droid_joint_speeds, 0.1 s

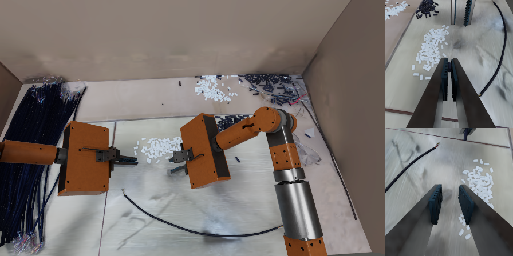R joints 141 -105 -83 -49 21 98 -88, 526 6 70, -5 59 -81, 99 14 4, 23. L joints -115 -92 106 -90 -46 91 56, 536 128 79, 9 -71 -70, -99 -12 0, 4. Camera 379 -3 615, 43 -7 -90, -5 -100 5

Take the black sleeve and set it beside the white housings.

[0.08, 0.02, -0.06, 0.09, -0.04, 0.01, -0.08, 0.73, 0.03, 0.06, -0.09, -0.02, -0.02, -0.02, 0.00, 1.00]
